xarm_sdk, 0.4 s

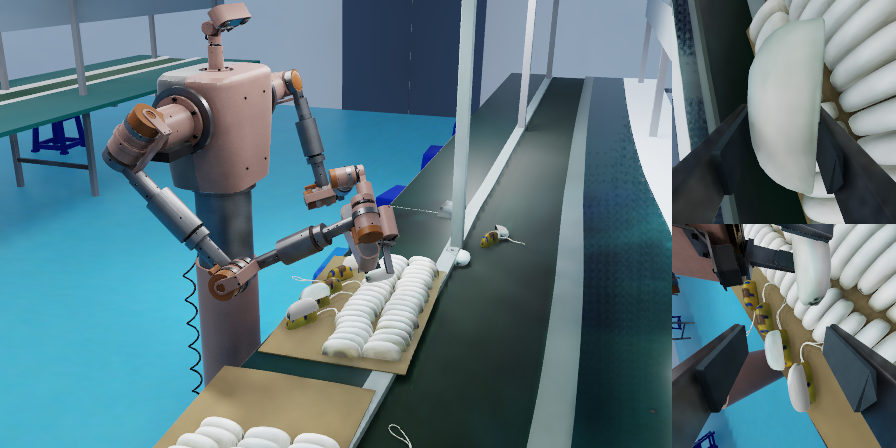R 432 -114 191, -24 63 -73, 59 -51 -63, 51. L 478 -30 127, 41 -56 -72, -72 28 -63, 36. Camera 943 -1677 883, -32 88 -34, 94 34 0
right.set_servo_cartesian([432.3, -113.5, 191.0, -139.3, -14.4, 36.9])
right.set_gripper_position(561)
left.set_servo_cartesian([477.7, -30.1, 126.8, -138.6, -16.9, -125.4])
left.set_gripper_position(394)

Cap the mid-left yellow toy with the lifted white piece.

right.set_servo_cartesian([432.2, -113.6, 190.8, -139.4, -14.4, 36.9])
right.set_gripper_position(563)
left.set_servo_cartesian([439.4, -58.2, 156.2, -126.7, -11.2, -136.2])
left.set_gripper_position(0)
